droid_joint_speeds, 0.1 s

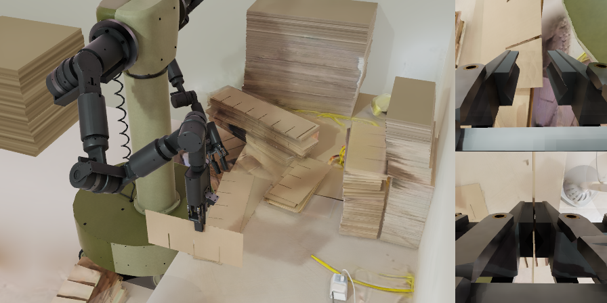R joints -55 47 84 -101 51 128 15, 404 -480 350, 0 0 -100, 0 -100 0, 1. L joints -44 -85 120 -93 20 4 56, 211 199 31, 57 -47 -67, -80 -12 -59, 27. Camera 873 -1534 1388, -28 78 -56, 94 34 0

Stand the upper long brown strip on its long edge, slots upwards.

[0.00, 0.00, 0.00, 0.00, 0.00, 0.00, 0.00, 1.00, -0.07, 0.02, 0.04, -0.02, -0.03, 0.09, -0.03, 0.64]
